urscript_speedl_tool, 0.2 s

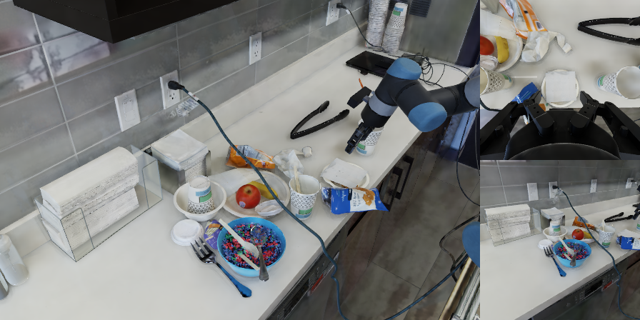R 361 705 1005, -23 95 19, 65 0 76, 85. Camera 850, 0 61 79, 100 -1 0

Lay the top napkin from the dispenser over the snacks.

speedl(in_tool([0.000, -0.001, 0.002, 0.00, 0.00, 0.00]), a=5)
rq_move(1)
